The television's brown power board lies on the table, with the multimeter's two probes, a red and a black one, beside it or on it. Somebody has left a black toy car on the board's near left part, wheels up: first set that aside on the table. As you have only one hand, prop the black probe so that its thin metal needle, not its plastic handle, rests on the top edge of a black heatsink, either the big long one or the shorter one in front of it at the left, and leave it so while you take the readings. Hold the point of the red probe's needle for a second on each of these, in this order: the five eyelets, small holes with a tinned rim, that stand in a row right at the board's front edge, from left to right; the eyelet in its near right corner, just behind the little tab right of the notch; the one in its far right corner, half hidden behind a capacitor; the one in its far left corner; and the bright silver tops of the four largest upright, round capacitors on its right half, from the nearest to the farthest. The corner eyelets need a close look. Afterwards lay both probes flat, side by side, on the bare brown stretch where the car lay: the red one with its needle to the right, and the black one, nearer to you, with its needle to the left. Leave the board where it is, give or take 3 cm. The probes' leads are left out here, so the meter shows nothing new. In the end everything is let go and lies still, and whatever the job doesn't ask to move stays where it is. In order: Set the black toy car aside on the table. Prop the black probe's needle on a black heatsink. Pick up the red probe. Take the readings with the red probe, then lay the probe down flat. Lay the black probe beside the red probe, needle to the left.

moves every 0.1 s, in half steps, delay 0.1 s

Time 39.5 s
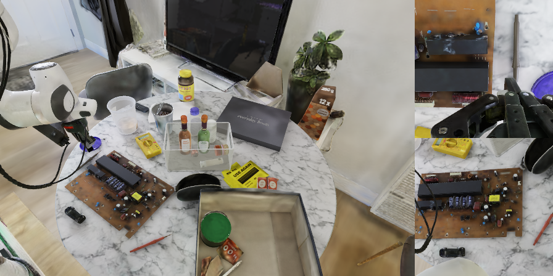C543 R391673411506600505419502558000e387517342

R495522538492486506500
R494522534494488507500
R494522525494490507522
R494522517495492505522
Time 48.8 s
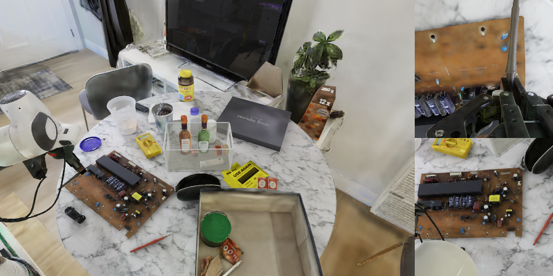C543 R389680389515598512428502570009e368518342

R499518512506500501491
R499516514506500501491
R497516514506500501491
R497516514506500501491
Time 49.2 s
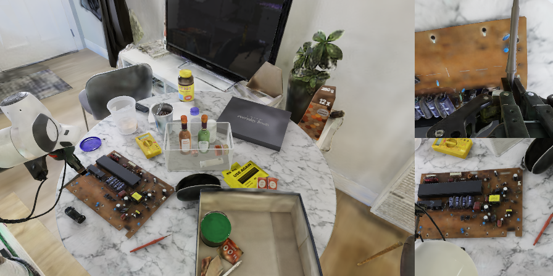C543 R390681389515598512428503569009e368519343

R497514514506500501491
R497514514506500501491
R497512514505500503491
R495510513505500503491
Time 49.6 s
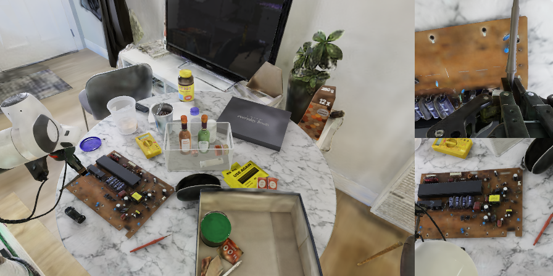C543 R390682389516598513428503569009e367520344

R495510511505500503491
R497510512506500501491
R500510508
R502508507
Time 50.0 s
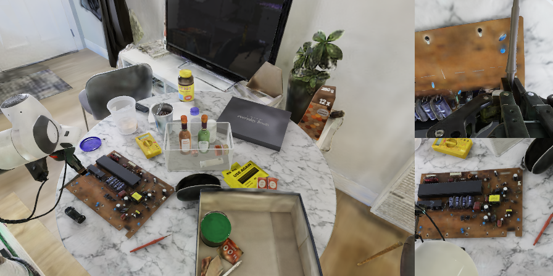C543 R389682390515598514428501570009e367520344

R501504504
hold
hold
R502496500
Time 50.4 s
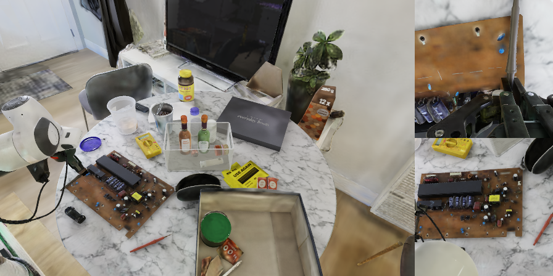C543 R389683391515598515429500570009e366522346

R500496498
R500496498
R500496498
R500496498
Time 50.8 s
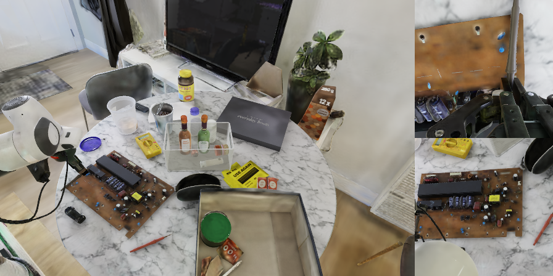C543 R389683391515598515428500570009e367522346

R500496498
R500496498
R500496498
R500496498
R499496498
R499496498
R499496498
R499498496
R501498496
R501500496
R501500496
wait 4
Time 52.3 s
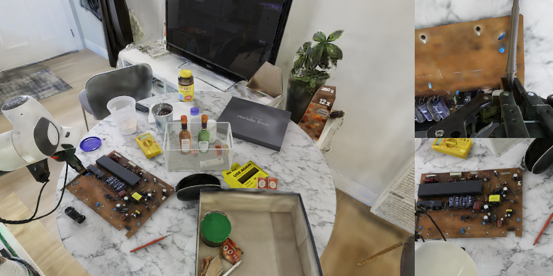C543 R389683391515598515428500569009e367521345

hold
R500500500500500500519
R500500500500500500519
R500500500500500500519
R500500500500500500510
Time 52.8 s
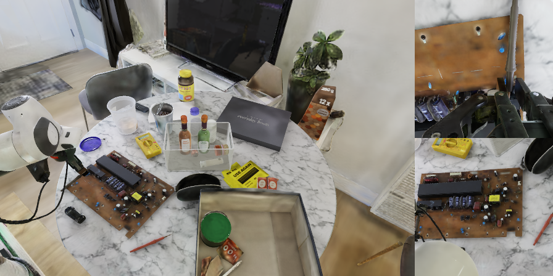C543 R389683391515598515428500569023e367521345

hold
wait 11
R500486500
R500474500
R500456500
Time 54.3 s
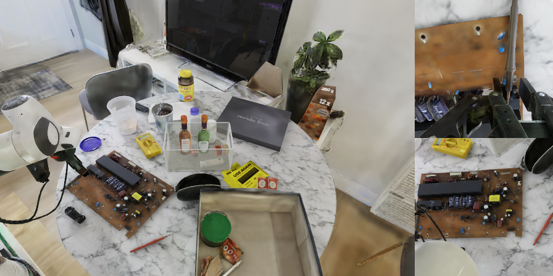C543 R389683391515598515428500569028e367521345

R499442498
R508440483496488499500
R518444467492474498500
R532456452490460498500
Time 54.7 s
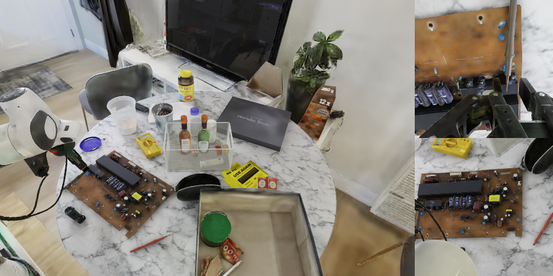C543 R391676391515598516426500567028e370516340

R540468444488452497500
R545476443488448497512
R549482444488446497512
R550486448490446498509
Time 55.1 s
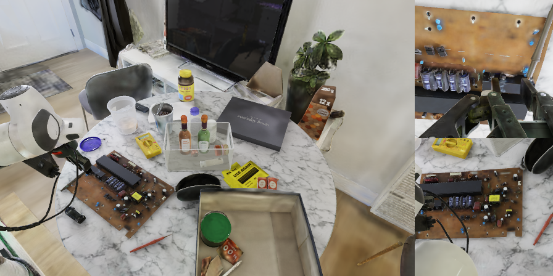C543 R397672383513598514413505549035e376511334

R549488450490444498500
R549490452492444498500
R548490454492444500500
R548492454494444501500
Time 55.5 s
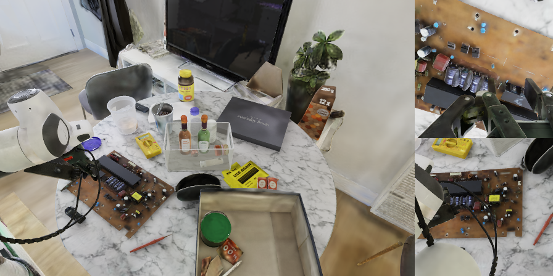C543 R405671375511599510403509522040e383509331

R550492455494444501500
R548492456496444501500
R548494456496444501500
R550494456496444501500
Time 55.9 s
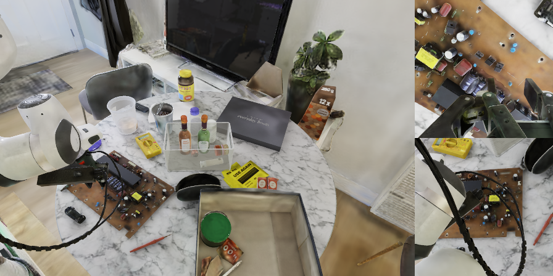C543 R413671367509599508401510494040e390507329

R550496456496444501500
R549496458498444501500e553502484
R547498458498444501500
R551498461498444501500
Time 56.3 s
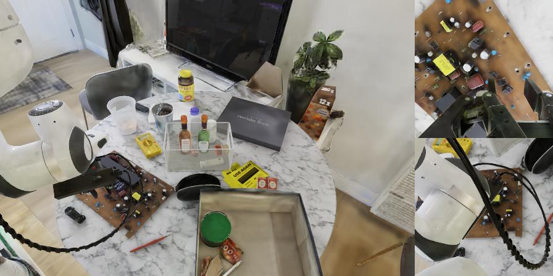C543 R420671358506600506406508466040e398507325

R556500464498444500500
R557502467496444499500
R558504465496444499500
R558506463496444501500
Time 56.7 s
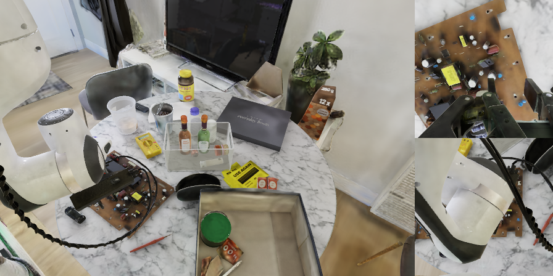C543 R427670350505600506419507442040e406507321

R559506459494442501500e559500442
R560508455494442501500e558500432
R563508451494440501500e552498428
R568506450494440501500e546500431
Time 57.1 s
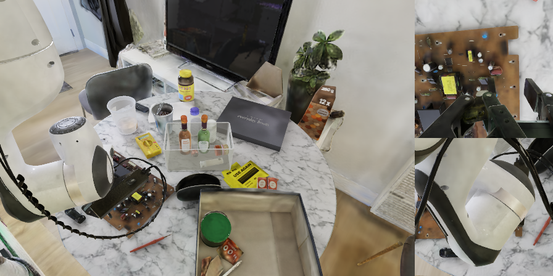C543 R434672344503600504437505422040e414507315

R568506449493440502500
R558508448495440503500
R547510450495440505500
R542514455497444505500
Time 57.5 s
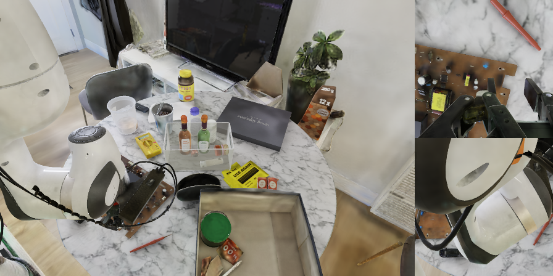C543 R444672336502600501463502407040e420507305

R533516465499452506500
R528518478501462504500
R523522489501470504500
R523524497501476504500
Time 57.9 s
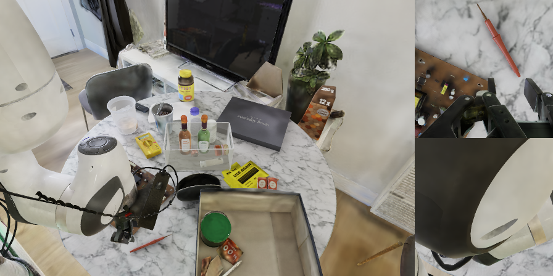C543 R450673327501600499487499401040e422507299

R522524503501478504500
R519522505501482504500
R519522505501484502500
R514520510503490503500
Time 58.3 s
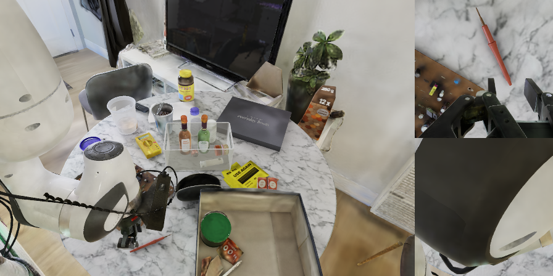C543 R452674324500600498498498400040e424508297

R514522512503492503500
R515526508503492503500
R512524509503494503500
R510522509
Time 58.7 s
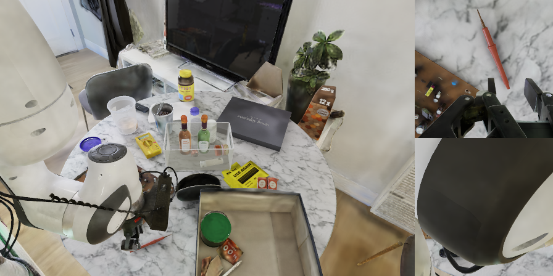C543 R453675324499600498502498400040e425509297

R508520510
R508518510
R508516510
R508514510
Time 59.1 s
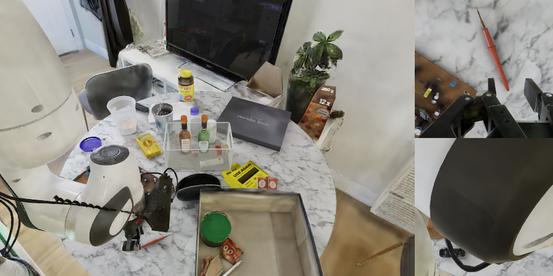C543 R453676324499600498503498400040e427510296

R505514512
R504510509
R502506509
R500502508
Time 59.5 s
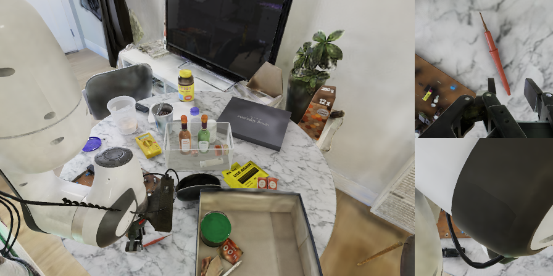C543 R454678324498600498505498400040e429512296

R499498506
R499496506
R499494504
R498494501
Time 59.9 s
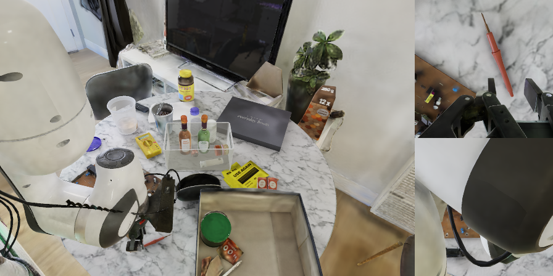C543 R455678325498600499503499400040e430512296

R498496500
R498496500
R499496498
R499496498
R499496498
R499496498
R499496498
R499496498
R499496498
R499496498
R498498500
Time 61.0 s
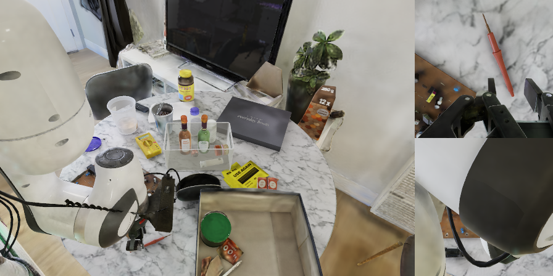C543 R455678325498600499503500400040e430512296

hold
hold
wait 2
R499516498
R499530496
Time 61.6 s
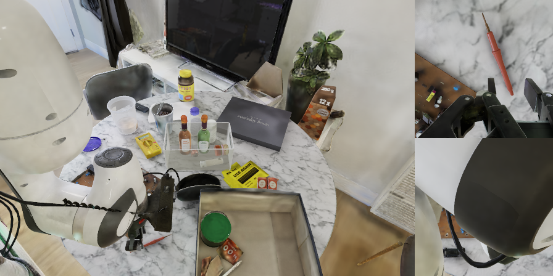C543 R454678325498600499503499400040e430512297

R499532498
R500540502
R505544505
R509542506
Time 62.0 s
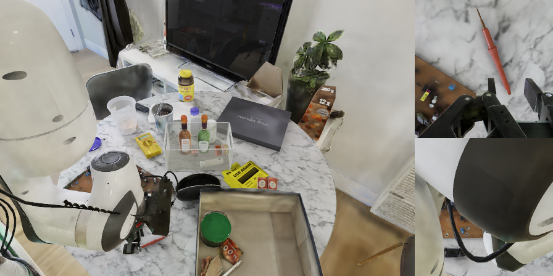C543 R453679324499600499503499400040e431513299

R509542506
R509542504
R507538504
R508536502
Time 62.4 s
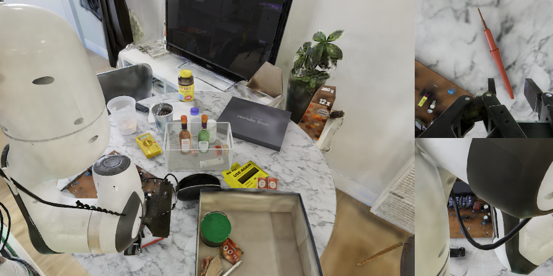C543 R453682324499600499502500400040e434516302

R508532502
R508530502
R508528500
R506526499
